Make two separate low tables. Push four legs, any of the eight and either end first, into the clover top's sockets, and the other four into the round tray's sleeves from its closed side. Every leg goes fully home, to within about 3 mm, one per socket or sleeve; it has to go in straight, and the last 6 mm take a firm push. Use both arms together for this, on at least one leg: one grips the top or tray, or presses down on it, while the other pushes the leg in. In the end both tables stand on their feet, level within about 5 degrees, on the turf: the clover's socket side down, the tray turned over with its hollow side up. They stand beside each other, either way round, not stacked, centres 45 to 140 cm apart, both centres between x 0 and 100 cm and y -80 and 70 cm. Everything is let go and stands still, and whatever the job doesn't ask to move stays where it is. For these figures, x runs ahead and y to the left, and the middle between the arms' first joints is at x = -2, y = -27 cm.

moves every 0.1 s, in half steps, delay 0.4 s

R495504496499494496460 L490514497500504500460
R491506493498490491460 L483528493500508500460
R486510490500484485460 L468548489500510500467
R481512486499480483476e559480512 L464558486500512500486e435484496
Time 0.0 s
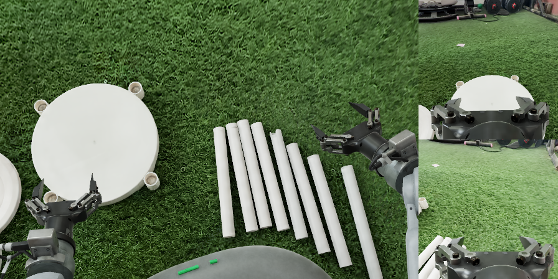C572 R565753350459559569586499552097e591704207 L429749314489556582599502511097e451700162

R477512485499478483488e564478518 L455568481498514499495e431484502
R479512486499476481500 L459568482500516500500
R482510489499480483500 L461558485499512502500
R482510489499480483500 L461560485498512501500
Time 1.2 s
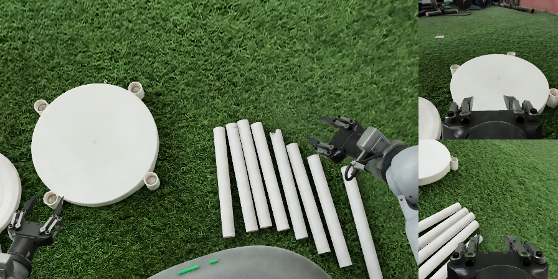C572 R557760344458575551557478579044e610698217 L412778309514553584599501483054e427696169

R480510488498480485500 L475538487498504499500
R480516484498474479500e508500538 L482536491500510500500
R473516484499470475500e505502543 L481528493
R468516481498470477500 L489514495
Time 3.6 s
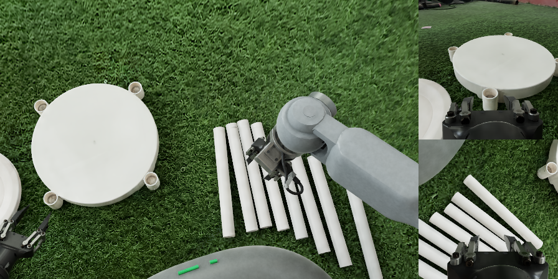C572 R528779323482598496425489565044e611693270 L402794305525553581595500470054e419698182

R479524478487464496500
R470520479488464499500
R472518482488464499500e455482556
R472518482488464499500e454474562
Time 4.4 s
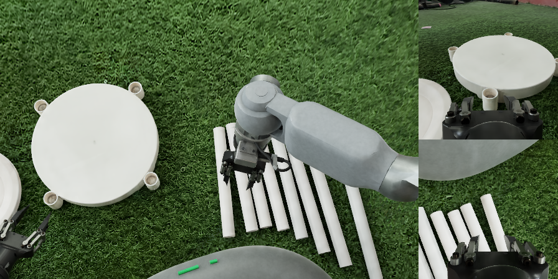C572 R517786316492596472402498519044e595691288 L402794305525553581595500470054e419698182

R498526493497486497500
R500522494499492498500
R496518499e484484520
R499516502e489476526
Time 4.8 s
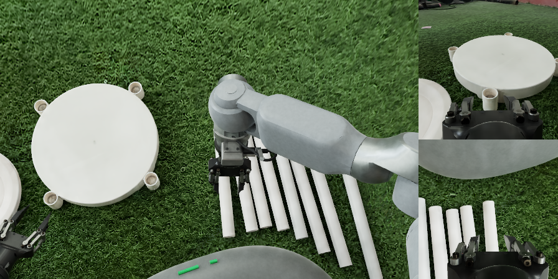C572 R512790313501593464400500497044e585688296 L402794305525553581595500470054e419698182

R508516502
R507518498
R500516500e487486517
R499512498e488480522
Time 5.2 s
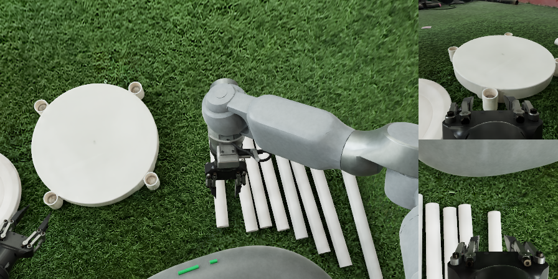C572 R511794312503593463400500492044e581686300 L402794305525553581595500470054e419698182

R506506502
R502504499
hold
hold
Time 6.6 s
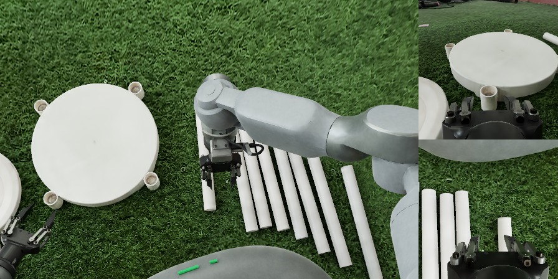C572 R508797319504594467400501491044e574681306 L404800308525552581595501470054e421701187

R490522514 L506512516
R499536504 L503512518
R503534497 L506508516
R501528496 L503506505
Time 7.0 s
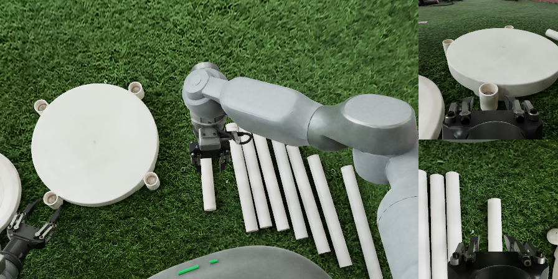C572 R502798327503596472400501490044e566679308 L405804311525553581595501470054e422703193

R502524499e481496503
R503522497e482494503
R508512502
R504510501
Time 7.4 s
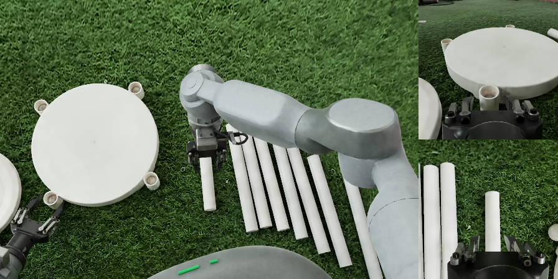C572 R501803329503596473400500490044e561680307 L406806314525553581595500470054e423704197

R500512500
R501516498
R502518494
R503514497
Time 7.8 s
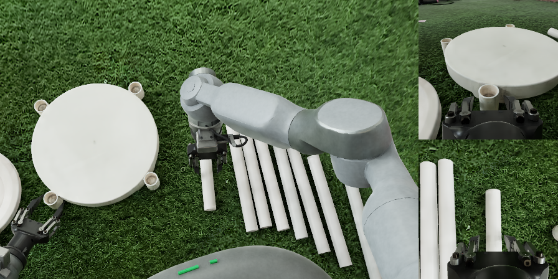C572 R501806329503596472400501490044e558680307 L406806314525553581595500470054e423704197

R503506497501500498460e495494505 L500500500500500500460
R501502496501500498460e498492506 L500500500500500500460
R502500501500498500469 L500500500500500500460
R500500500500500500473 L500500500500500500465
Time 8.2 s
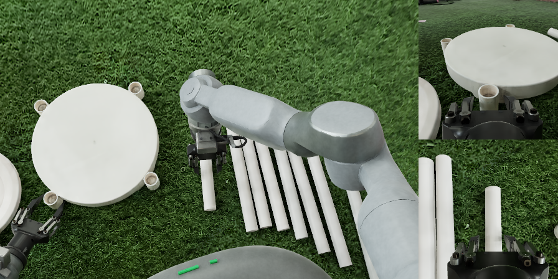C572 R501809329503596473400501490044e556681306 L406806314525553581595500470054e423704197

R502500501500500500473 L500500500500500500465
R498500499500500500473 L500500500500500500465
hold
hold
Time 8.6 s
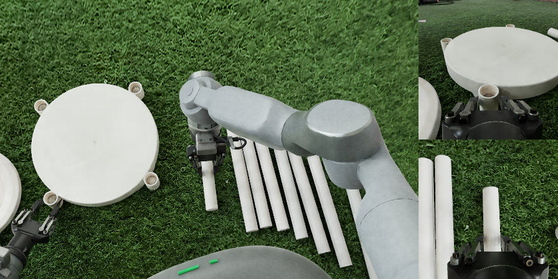C572 R501810329504596473400501490028e555680307 L406806314525553581595500470035e423704197

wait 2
R502482501
R500462500
R497440503503498503490
R494428500503498505490
R494450498
R480468497511490511490
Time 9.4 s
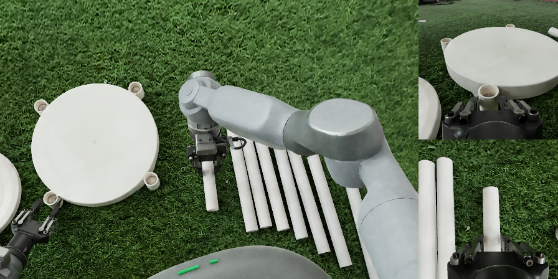C572 R501807328504596472400502490028e557679308 L406806314525553581595500470035e423704197

R468474489519482520490
R460472479520478524490 L506488500
R464476480521478522490e545476509 L513478499
R462478479521478522490e538478506 L529480500501502498490
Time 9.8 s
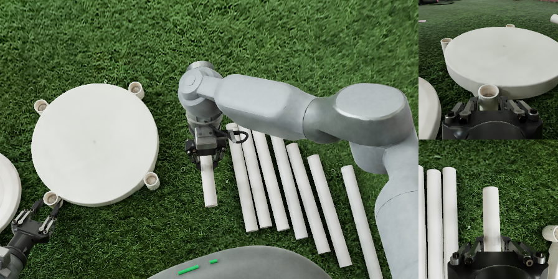C572 R499797329502597476401499488028e566674311 L406806314525553581595500470035e423704196

R464480480523478523490 L539486501502504499490
R465482478521478522490 L554494499
R465482476519478522490 L564498495500506500490
R463482477521478522490 L570496495500508500490
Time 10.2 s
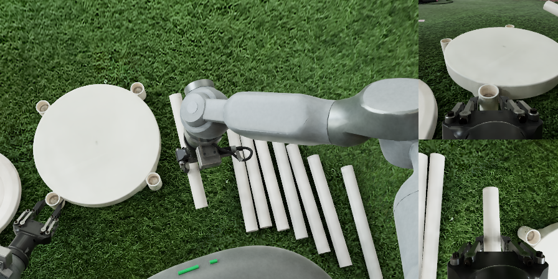C572 R490792327488599491405486473028e575671312 L408805313525553581595500470035e423704194

R465484476521480522490 L568494496500506500490
R466484474521480522490 L568496496501506498490
R465484476521478522490 L569496497501506498490
R463484475521478522490 L559496496502504501490
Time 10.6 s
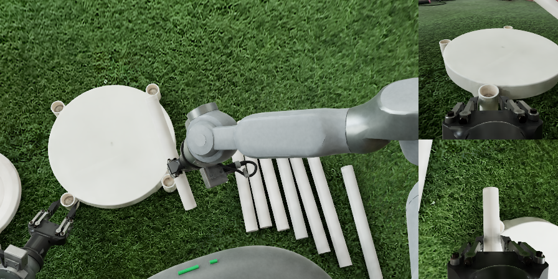C572 R481787325472596504414476455028e581669312 L418804312528553580594500467035e426704190

R465484478521480522490 L557496495502506501490
R465486476519480520490 L549498497
R465486478519478520490 L540498499
R462484479521478522490e508516488 L534500499501502498490
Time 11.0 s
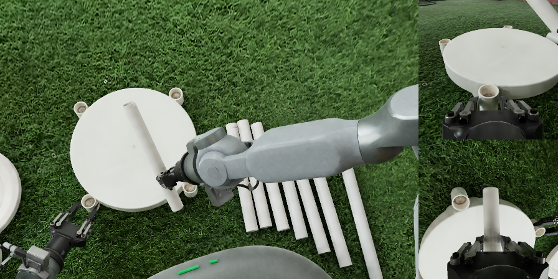C572 R472783322454588514427472438028e585670311 L431804311531553579593500464035e430705186

R464486480521480522490e506520485 L528500497
R466486482521482522490 L515504500
R463484485523480523490 L506508500
R462488479521478520490 L502510501
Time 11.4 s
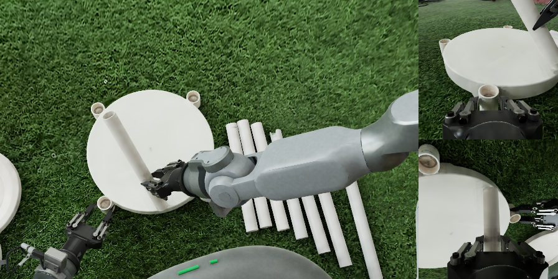C572 R464778318438576519442472423028e586671310 L440804310532553578592500462035e432705184

R464488480521478520490 L500510500
R462486481521480522490 L500506500
R462488481521480520490
R462486481521478520490
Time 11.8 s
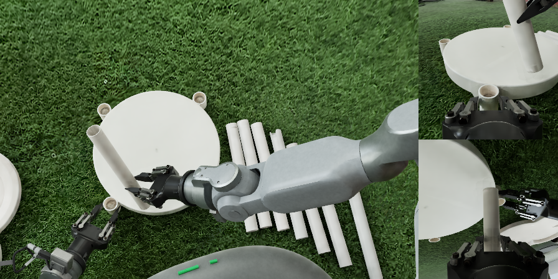C572 R455774315423560520459477412028e586674308 L443805310533552578592500461035e434706184

R459484482521478522490
R465490484519482520490
R469494485518484517490e482534476
R480512488512490510490e490538470
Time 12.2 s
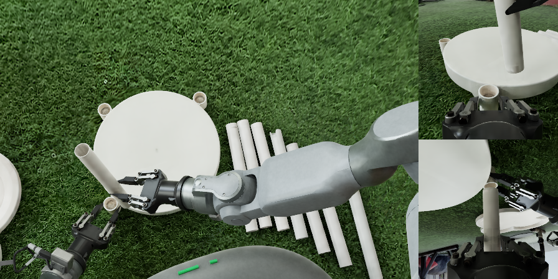C572 R447769311411544516477487404028e582677307 L443806311533552579592500461035e434706185

R491522504505498505490
R493520504
R495514503
R496510499e506522479
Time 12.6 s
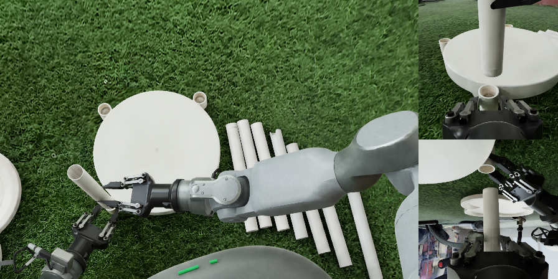C572 R440768308405530508491498400028e577682304 L443806311533552579592500461035e434706185

R498510499e509526474
R502514507
R501512511
R499514502
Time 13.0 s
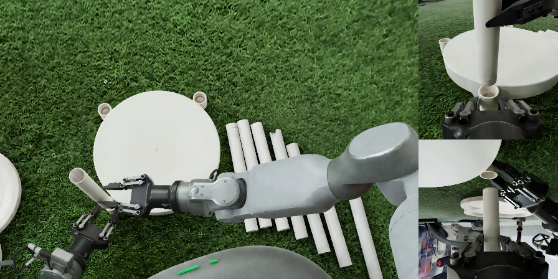C572 R439771308404528508492500400028e576686301 L443806311533552579592500461035e434706185

R497508497e504518478
Re507516481
R500498506
R502498507
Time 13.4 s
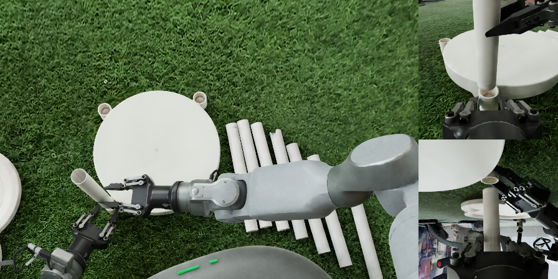C572 R439774308404528508491500400028e576690297 L443806311533552579592500461035e434706185

hold
hold
hold
hold
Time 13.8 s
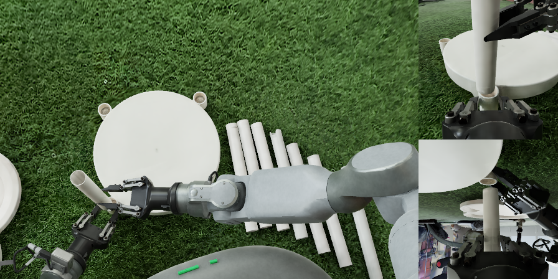C572 R438775308404527508491499400028e577692295 L443806311533552579592500461035e434706185

R506502502
R509506505
R509506505
R505508504
R501508502e508516479
R500508500e509518475
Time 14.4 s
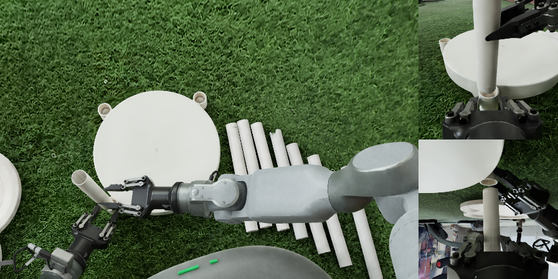C572 R439775308404527508492499400028e577692295 L443806311533552579592500461035e434706185

R498502506
R500502506
R499506502
hold
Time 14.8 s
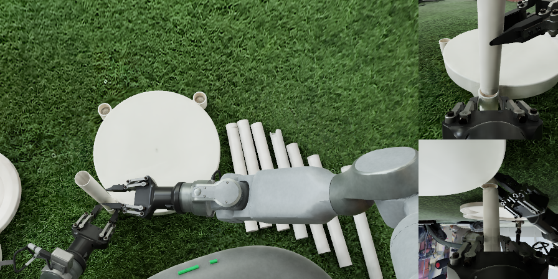C572 R440777308404528507492500400028e578693293 L443806311533552579592500461035e434706185

Re503508488
Re505508489
hold
hold
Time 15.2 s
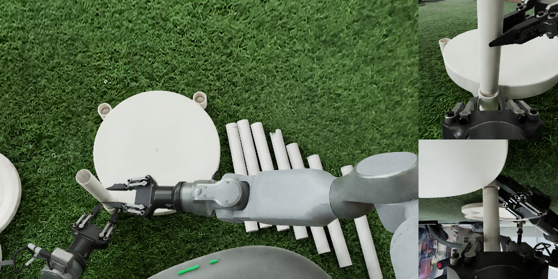C572 R440777309404528508492500400028e578694292 L443806311533552579592500461035e434706185

hold
hold
R502502499
R503502497
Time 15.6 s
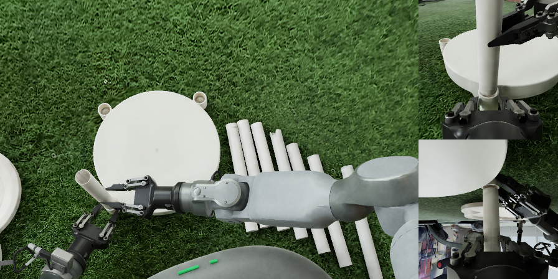C572 R440777309404527508492499400028e578695290 L443806311533552579592500461035e434706185

R502504499
hold
R500504500e504512485
R499502498e503514480
R499504502
R499506502
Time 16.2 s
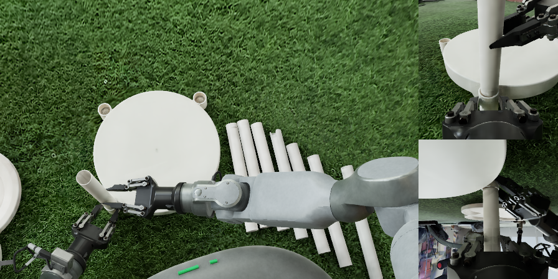C572 R440778309404528508491499400028e578696290 L443806311533552579592500461035e434706185

R499508502
R500510500
R500512500e497512482
R500514500e498514479
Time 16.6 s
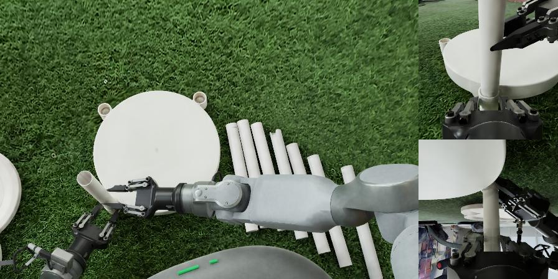C572 R440778309404527508492499400028e579697288 L443806311533552579592500461035e434706185

R502512501
R502510499
R504506499
R502504499
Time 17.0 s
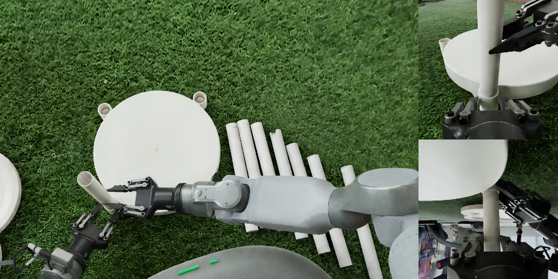C572 R440780309404527508492500400028e578698286 L443806311533552579592500461035e434706185

R502504499
R502504499
R502504499
R502504499
R502504499
R502504499
R502504499
R502504499
R502504499
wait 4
R505508497
R507514498
R507518498
R505518497
R507518498
